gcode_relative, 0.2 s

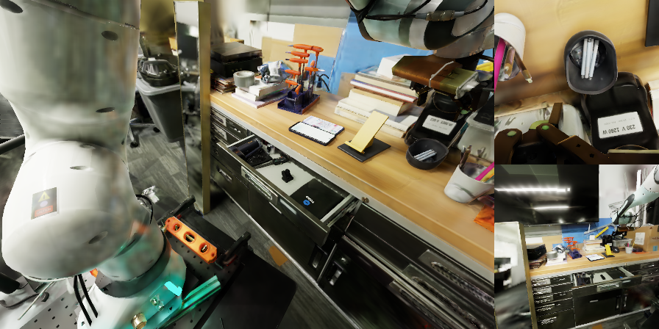R 667 -381 185, 35 -21 -91, 51 86 0, 84. Camera -12 -297 429, 59 48 -65, 62 -79 -3

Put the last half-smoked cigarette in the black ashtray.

G91 G1 X0.4 Y-0.6 Z-0.1 A0.1 B0.2 C0.0 S84.1
